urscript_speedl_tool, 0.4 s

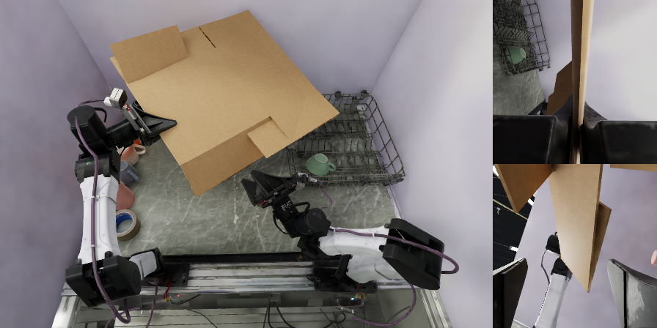R 14 637 375, -52 -38 76, -26 92 28, 90. L -198 536 484, 77 2 64, 18 -97 -19, 4. Camera 956, 0 83 55, 100 0 0

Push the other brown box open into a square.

speedl(in_tool([-0.052, 0.030, 0.061, -0.17, -0.19, 0.00]), a=5) # right
rq_move(0) # right
speedl(in_tool([0.000, 0.000, 0.000, 0.00, 0.00, 0.00]), a=5) # left
rq_move(255) # left
